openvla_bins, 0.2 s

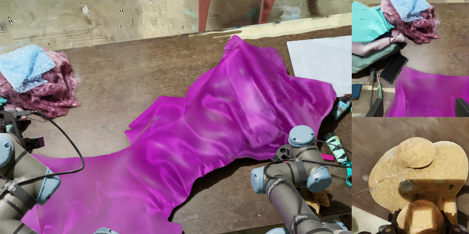R 427 255 1753, 18 63 75, 74 -59 32, 48. L -430 76 1409, -13 -1 99, 98 -16 12, 87. Camera 1720, 0 -48 -88

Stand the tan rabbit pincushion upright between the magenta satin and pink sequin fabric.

128 128 127 128 128 128 22 128 128 128 128 128 128 254
